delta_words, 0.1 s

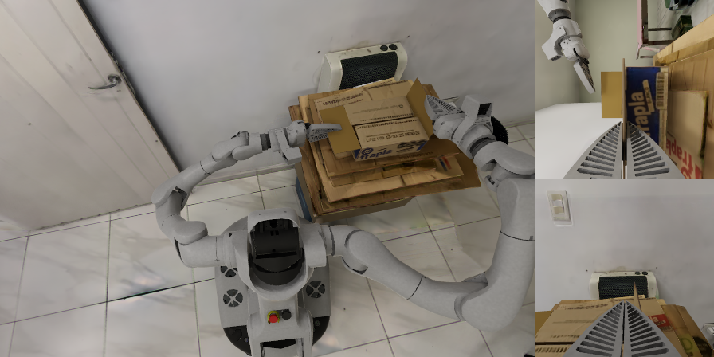R 485 665 610, -13 34 93, 99 -1 14, 0. L 232 794 600, 98 -3 19, 3 100 2, 3. Camera 1735, -1 89 46, 100 1 0

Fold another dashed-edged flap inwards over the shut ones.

R right 12 away 2 tipaway 0 L right 0 close 3
